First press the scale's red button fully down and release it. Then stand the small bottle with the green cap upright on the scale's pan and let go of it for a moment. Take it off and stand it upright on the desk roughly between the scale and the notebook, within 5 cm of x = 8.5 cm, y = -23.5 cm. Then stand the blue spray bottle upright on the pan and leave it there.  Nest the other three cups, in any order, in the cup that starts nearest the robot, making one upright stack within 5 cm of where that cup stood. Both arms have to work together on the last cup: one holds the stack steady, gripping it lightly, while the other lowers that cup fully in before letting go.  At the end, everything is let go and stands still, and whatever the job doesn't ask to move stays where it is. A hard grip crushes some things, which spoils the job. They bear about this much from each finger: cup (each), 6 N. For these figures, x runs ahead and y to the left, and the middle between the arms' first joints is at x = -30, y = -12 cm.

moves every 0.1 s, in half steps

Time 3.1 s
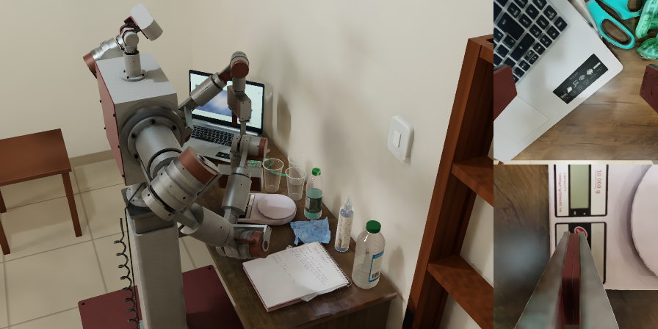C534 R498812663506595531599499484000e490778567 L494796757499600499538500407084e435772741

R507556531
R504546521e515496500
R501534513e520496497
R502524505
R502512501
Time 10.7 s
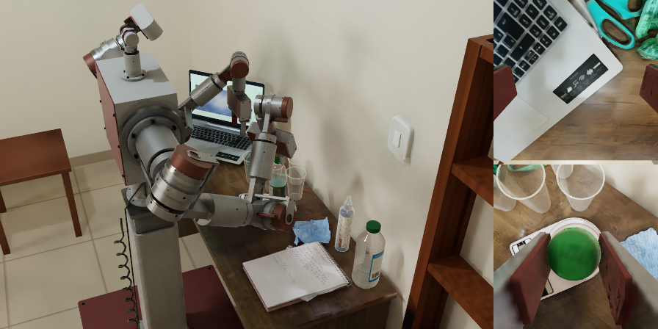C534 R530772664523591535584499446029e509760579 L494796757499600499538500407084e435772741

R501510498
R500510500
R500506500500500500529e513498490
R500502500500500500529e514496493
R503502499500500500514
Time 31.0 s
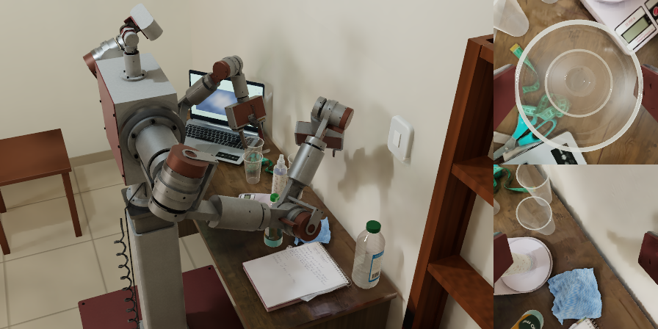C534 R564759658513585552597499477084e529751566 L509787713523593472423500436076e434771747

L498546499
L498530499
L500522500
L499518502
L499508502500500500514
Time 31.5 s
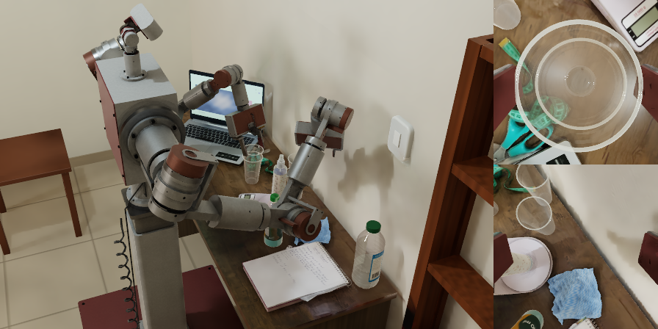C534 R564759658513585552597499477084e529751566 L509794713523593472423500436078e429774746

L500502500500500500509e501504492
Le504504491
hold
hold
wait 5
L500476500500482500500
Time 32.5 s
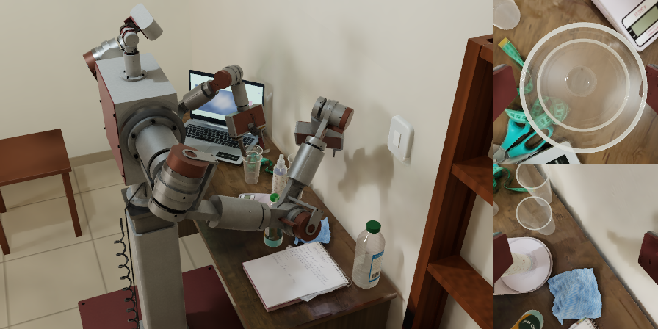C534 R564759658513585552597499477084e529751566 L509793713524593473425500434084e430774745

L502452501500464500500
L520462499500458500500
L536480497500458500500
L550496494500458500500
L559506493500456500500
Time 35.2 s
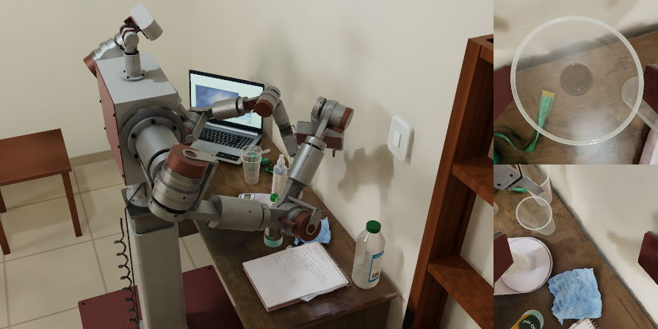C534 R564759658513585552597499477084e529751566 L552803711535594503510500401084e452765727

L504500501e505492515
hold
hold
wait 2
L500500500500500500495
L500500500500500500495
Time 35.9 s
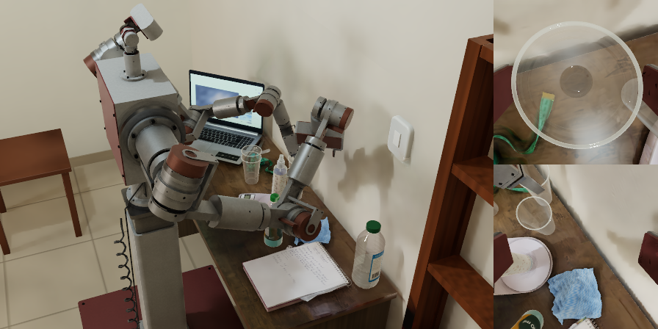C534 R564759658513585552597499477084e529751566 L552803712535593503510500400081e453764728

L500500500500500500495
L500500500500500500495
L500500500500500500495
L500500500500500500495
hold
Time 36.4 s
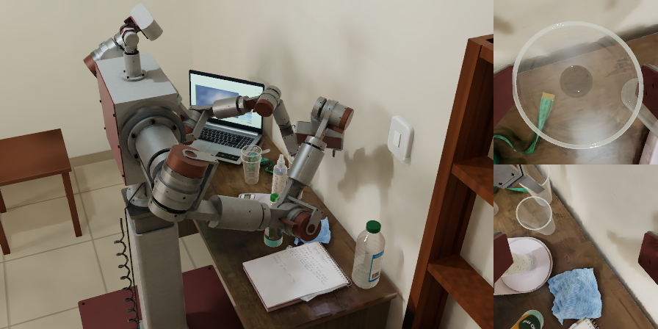C534 R564759658513585552597499477084e529751566 L552803712535593503510500400078e453764729

L500470500500510500509
L501440498500522500500
L503416499500530500500
L502402501500534500500
L497396501501538498500
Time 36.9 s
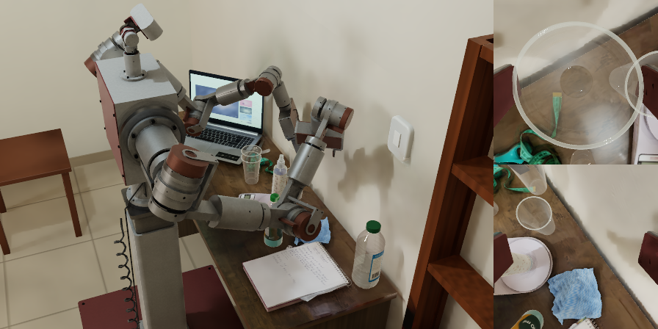C534 R564759658513585552597499477084e529751566 L552784711535594494484500401078e459756735

L493396501501540498500e529440546
L471406501500544500500e518448551
L450412501500550500500
L421438503500550500500
L399460505500550500500
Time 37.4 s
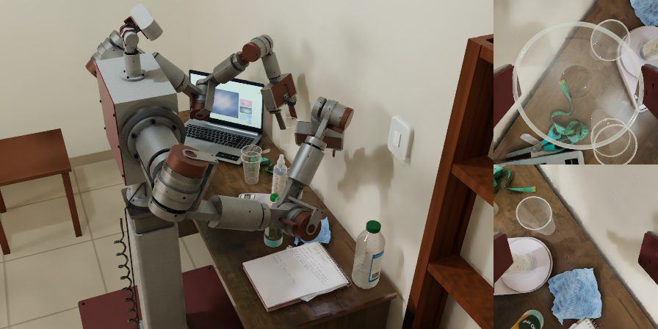C534 R564759658513585552597499477084e529751566 L538761711529593479442500419079e460746748

L390484505500546500500
L388496505500542500500
L395504503500538500500
L405506505500534500500
L434516504500522500500
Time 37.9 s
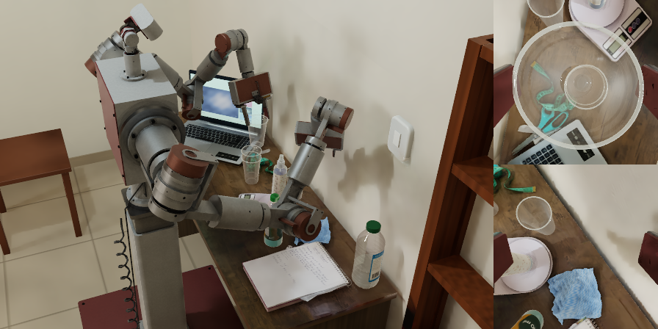C534 R564759658513585552597499477084e529751566 L511761712520593470416500445079e449752757

L462528502499508502500e472530500
L484520502e486520492
L496506500
hold
hold
L500522500
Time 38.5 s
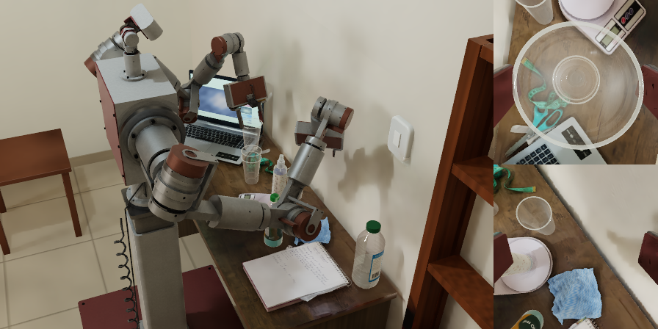C534 R564759658513585552597499477084e529751566 L507765712519593469415499447079e445756757

L500546500
L500558500
L500560500
L498560499
L498560499
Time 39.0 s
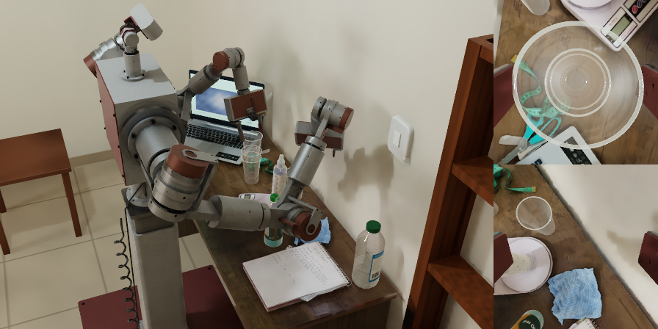C534 R564759658513585552597499477084e529751566 L507779712519593469415500447079e437763756

L497546501
L497530501
L500522500
L500516500
L500508500500500500514
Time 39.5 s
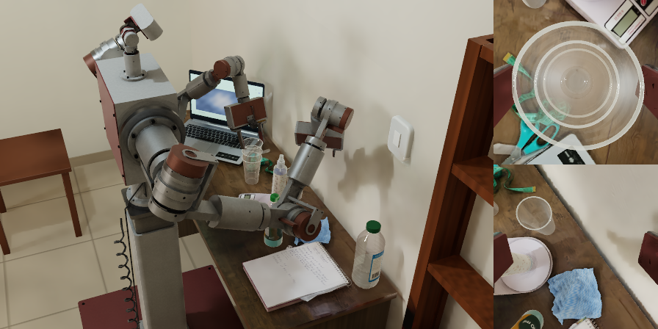C534 R564759658513585552597499477084e529751566 L508786712519593469415500447080e433766756

L500504500500500500506
hold
hold
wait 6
L500474500495500496500
L499450502489500491500
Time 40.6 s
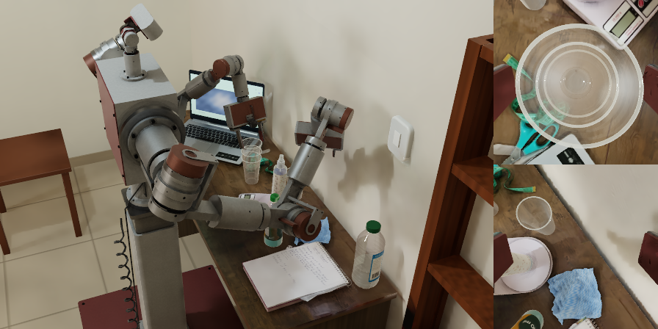C534 R564759658513585552597499477084e528751567 L507784712521592466415500447084e431767756

L489462517485500490500
L480480533482500491500
Re488504513 L466502557478500489500
Re486504514 L453516574476500486500
R491526516506484500500 L457534563472498484500
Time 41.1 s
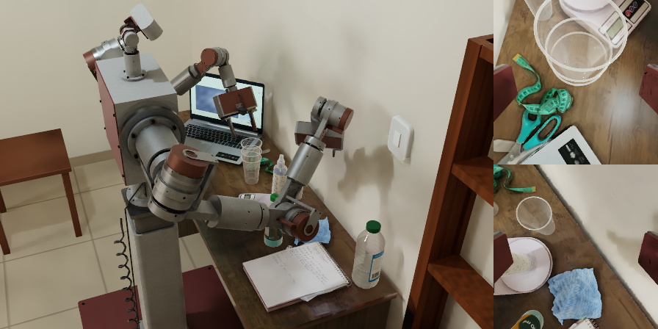C534 R563760659512584553598499479084e527753567 L500781725532580449415500448084e413771761

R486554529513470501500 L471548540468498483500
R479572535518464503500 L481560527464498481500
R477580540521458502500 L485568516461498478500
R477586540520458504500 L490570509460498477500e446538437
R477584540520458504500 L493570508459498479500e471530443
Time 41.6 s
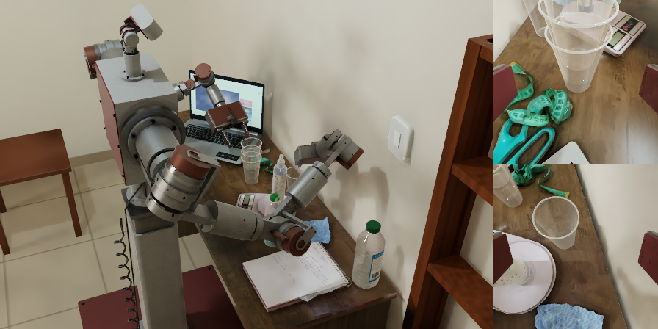C534 R558780669488574567598500518084e522760564 L496798731546549426414501448084e392780751

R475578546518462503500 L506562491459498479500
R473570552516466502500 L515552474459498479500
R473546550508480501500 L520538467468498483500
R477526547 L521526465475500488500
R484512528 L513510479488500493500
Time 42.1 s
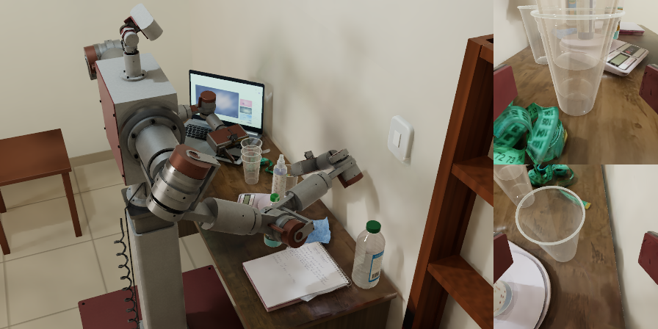C534 R552793681473567569593500536084e519759569 L499809724552518416415500447084e395784741

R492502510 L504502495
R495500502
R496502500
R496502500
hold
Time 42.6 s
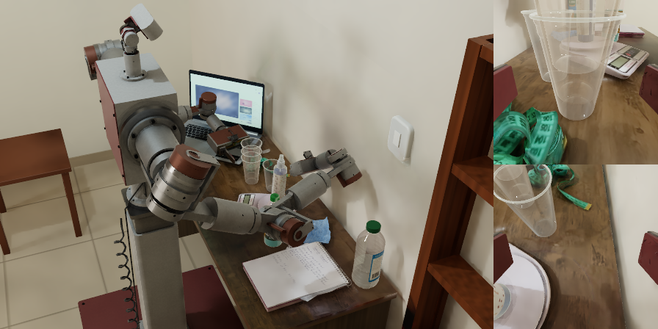C534 R552793682473567569593499536084e519758570 L500808724552517416415500447084e395784740

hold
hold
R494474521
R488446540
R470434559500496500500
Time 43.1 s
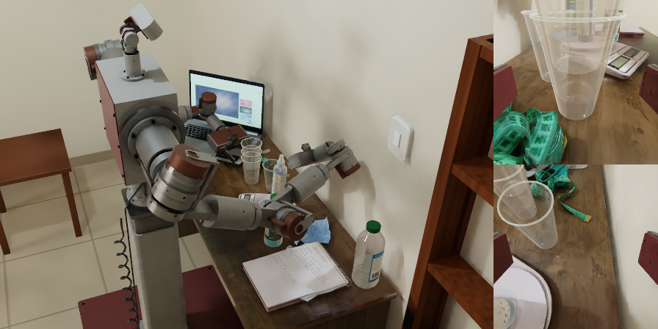C534 R550786687473567569593499537084e519755574 L500808724552517416415500447084e395784740

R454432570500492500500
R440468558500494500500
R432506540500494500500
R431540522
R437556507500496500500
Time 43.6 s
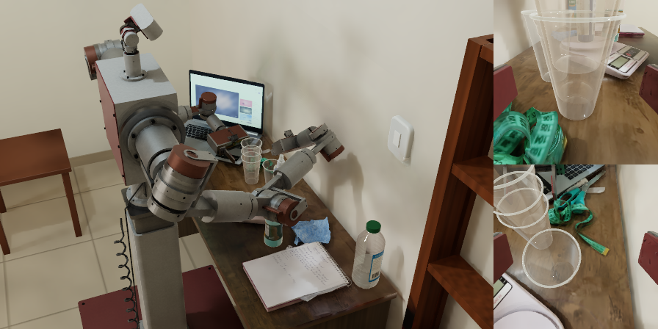C534 R534784699469567568591499542084e514752582 L500808724552517416415500447084e395784740

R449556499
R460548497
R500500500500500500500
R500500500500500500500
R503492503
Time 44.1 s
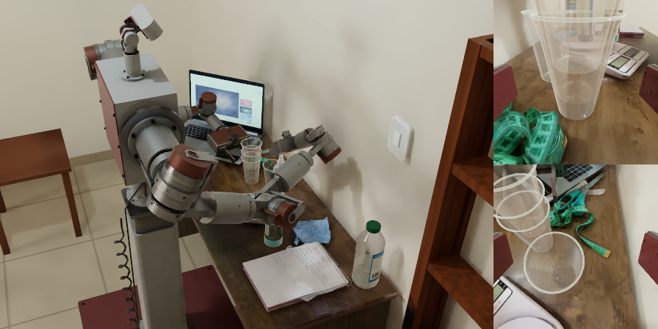C534 R534783700471566570592498540084e513754582 L500808724552517416415500447084e395784740

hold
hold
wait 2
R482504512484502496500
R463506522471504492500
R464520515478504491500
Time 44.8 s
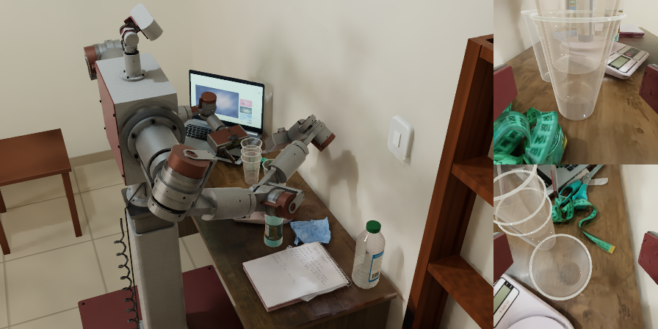C534 R530784703475574562593499537084e512751586 L500808724552517416415500447084e395784740

R470538505488506493500
R481546499494504498500
R489542500
R496536500
R498536499
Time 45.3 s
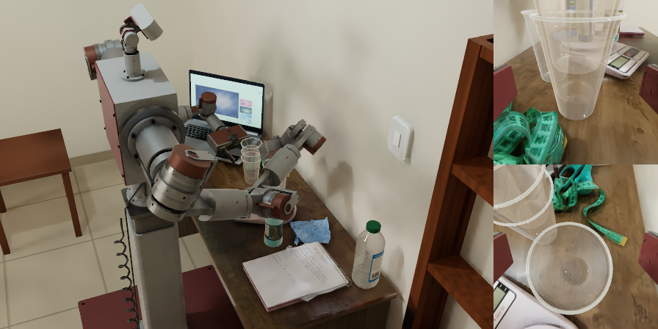C534 R527794703479578559594499535084e508754586 L500808724552517416415500447084e395784740

R500520500e507504492
R500504500e509500493
hold
hold
hold
R499506497 L512504481
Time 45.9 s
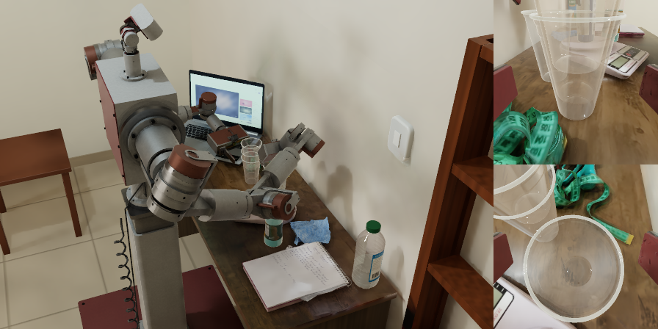C534 R526797702478578559593499536084e508754585 L500809723552517416415500447084e396785740

R497514497 L522506461
R498516499 L524504458
R500518500 L522500461
R500518500 L520500467
R500516500 L518500471
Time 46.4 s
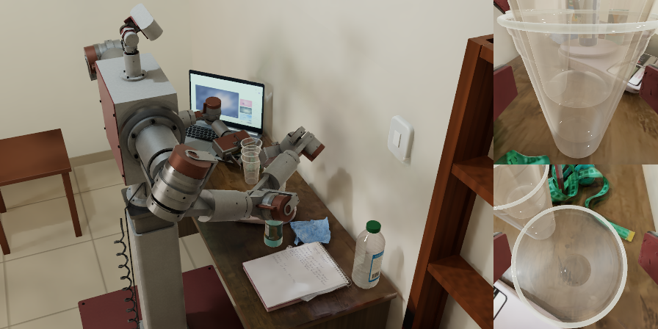C534 R527801702479578559594499535084e508755585 L506809714552517416415500447084e398786734

R498508499 L511500483
L502500494
hold
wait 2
R500502500500500500495
R500500500500500500495
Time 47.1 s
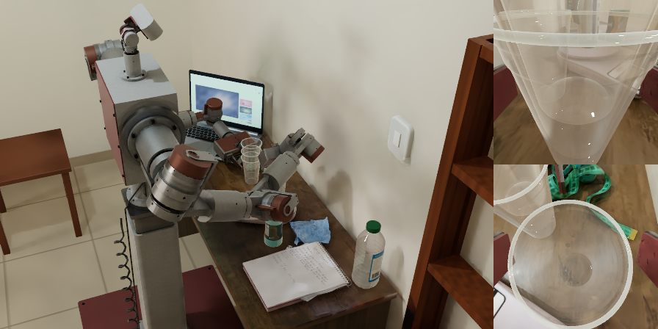C534 R527802702479578559594499535081e508756585 L507809712552517416415500447084e399786733

R500500500500500500495
R500500500500500500495
R500500500500500500495
R500500500500500500495
R500500500500500500495
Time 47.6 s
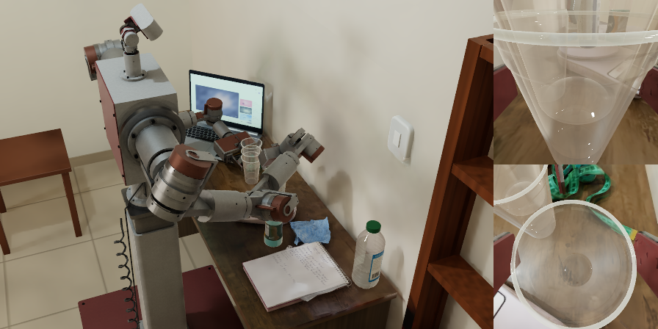C534 R527802702479578559594499535074e508755585 L507809712552517416415500447084e399786733

hold
hold
hold
R500468500500504500509 L500500500500500500495
R502436501500506500500 L500500500500500500495
R500412500500508500500 L500500500500500500495
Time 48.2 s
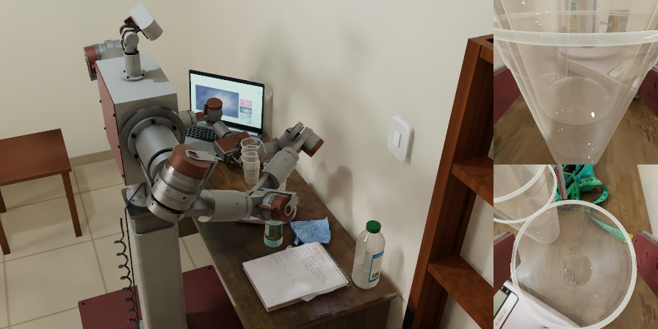C534 R526793702480578560595500532074e509754585 L507809712552517416415500447080e399786733

R502394501500510500500 L500500500500500500495
R502392501501510498500 L500500500500500500495
R502390501501510498500 L500500500500500500495
R497390501500510500500 L500500500500500500495
R494392504500510500500 L500500500500500500495
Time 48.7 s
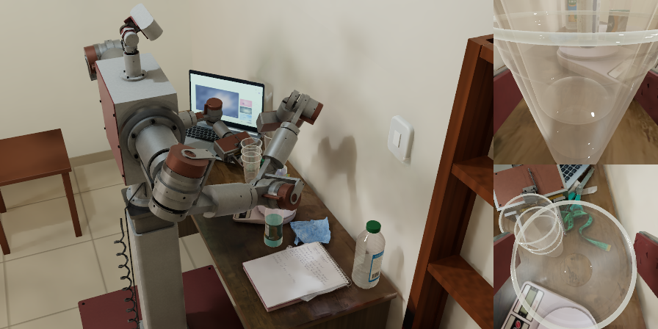C534 R526764702486578561598500522074e513746589 L507809712552517416415500447073e399786733

R469418522501510498500 L502500501500500500495
R446444537501510498500 L500500500500500500495
R425474547500510500500 L500500500500500500495
R411494555500510500500
R437514539
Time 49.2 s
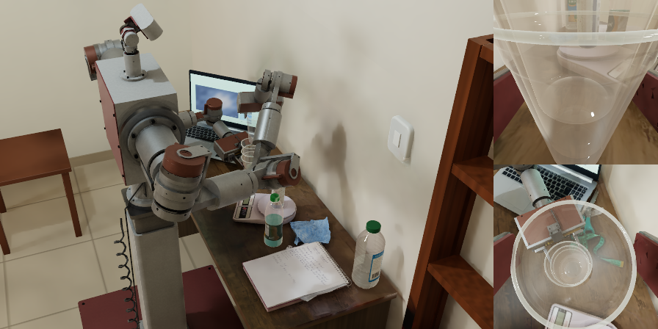C534 R511754712492578563599501512074e513738595 L507809712552517416415500447068e399786733

R468526521
R485516509
R497502501
hold
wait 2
R504524500
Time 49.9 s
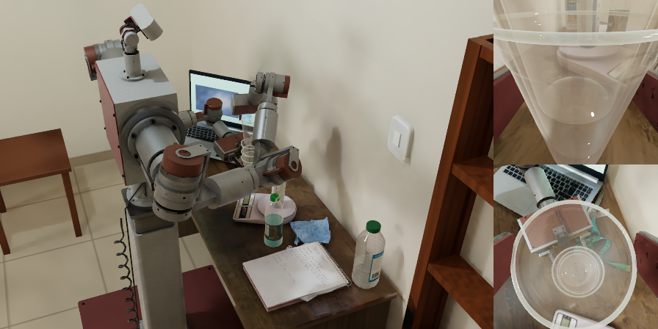C534 R506757715492577563599500512074e514737595 L507809712552517416415500447068e399786733

R504548500
R504560500
R503562499
R501554498e473538491
R499546497e472534495
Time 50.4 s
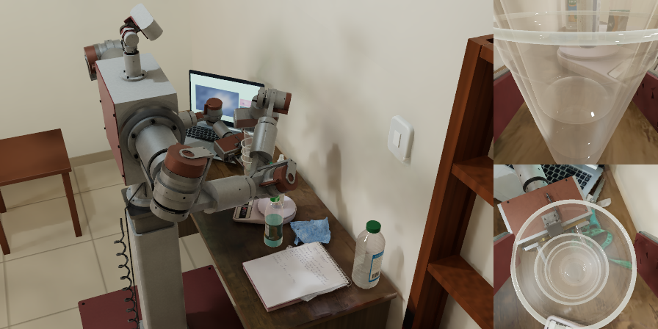C534 R508771715493578563599499512074e511745592 L507809712552517416415500447068e399786733

R499534497
R500520500
R500516500
R500514500
R500508500
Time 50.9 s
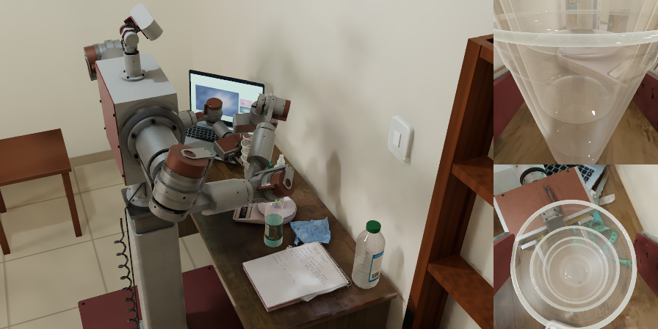C534 R507776715492577563599500512074e508748592 L507809712552517416415500447068e399786733

hold
hold
hold
R500506500
R500510500
R500508500
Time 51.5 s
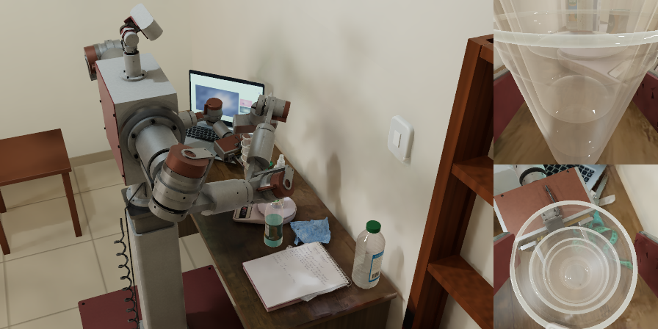C534 R507777716492577564599500512074e508749591 L507809712552517416415500447068e399786733

hold
hold
hold
hold
R501500498500500500514
R501500498500502500510
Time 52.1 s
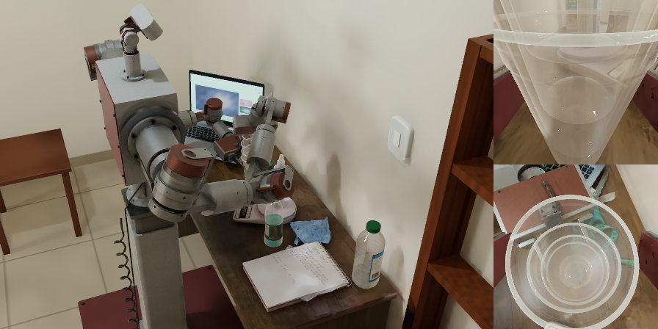C534 R507778715493577563599500512082e508749591 L507809712552517416415500447068e399786733

hold
hold
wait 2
R501474498
R503446499
R517444479 L500500500500500500517
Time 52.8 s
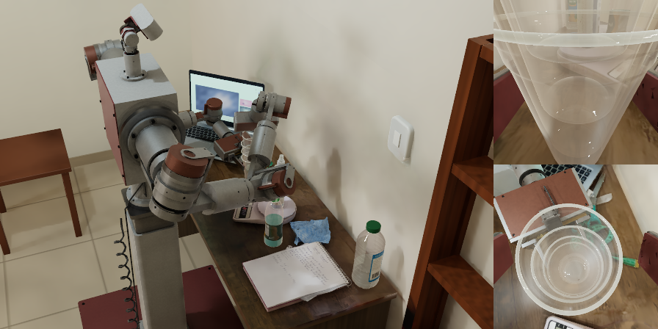C534 R508772714493578563599500512084e510747591 L507809712552517416415500447073e399786734

R532450459 L500500500500500500517
R548448440 L487498523500500500506
R560446425 L473494545
R551458437e524506473 L463494560
R538468453e510506485 L458492567
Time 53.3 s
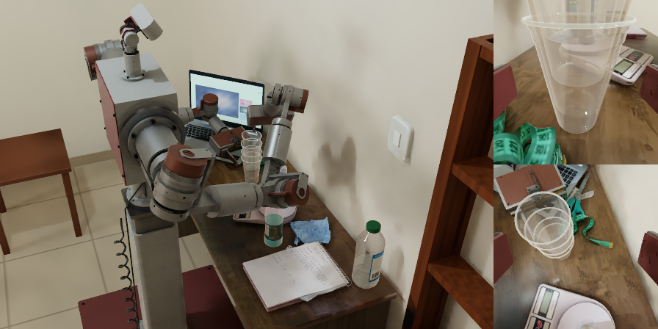C534 R520758698493577563599500511084e519746584 L501808722552517416415500447084e396785738

R518482477 L463494559
R506496496 L470496548
L482498527
L498498506
hold
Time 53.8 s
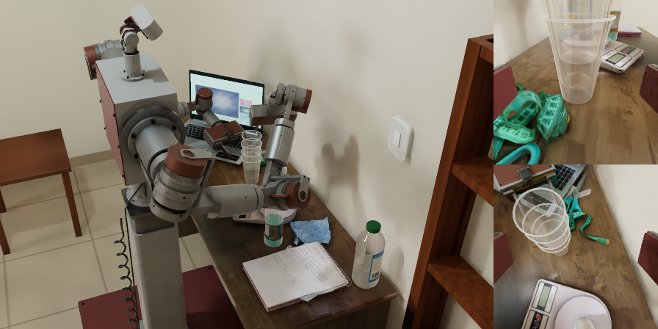C534 R522757696493577563599500511084e520747583 L496807730552518417415500447084e393783744

hold
hold
hold
hold
hold
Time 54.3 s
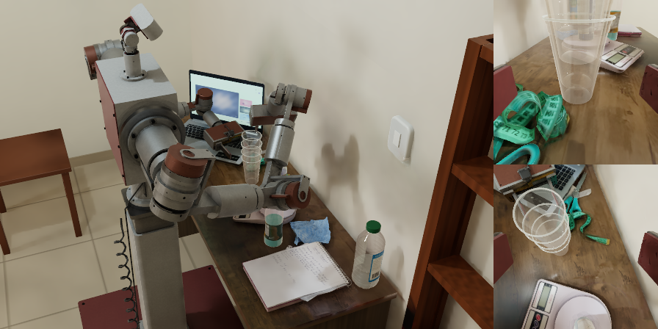C534 R522757696493577563599500511084e520747583 L496807730552518417415500447084e393783744

hold
hold
hold
hold
hold
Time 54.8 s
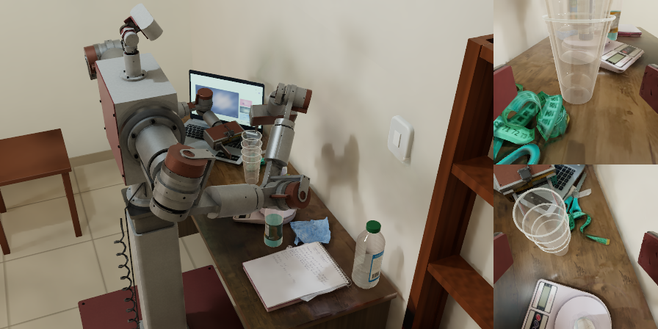C534 R522757696493577563599500511084e520747583 L496807730552518417415500447084e393783744

done
